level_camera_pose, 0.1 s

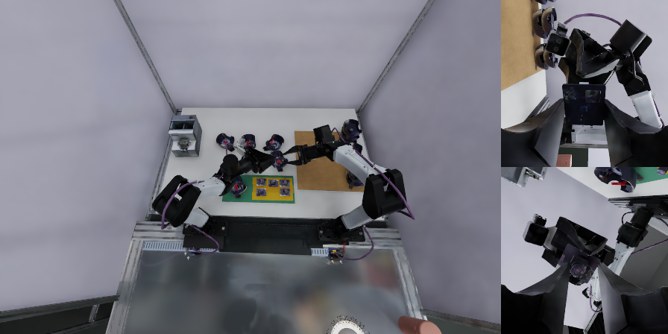R 124 769 451, -83 54 9, 19 44 -88, 32. L 64 757 442, 84 3 54, 2 -100 3, 40. Camera 966, -3 88 47, 100 3 0
R531692363417554509519544412032 L516689361584503554502400503040

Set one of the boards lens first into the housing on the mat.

R533692362424565509539556426044 L509696358580522556520403510028
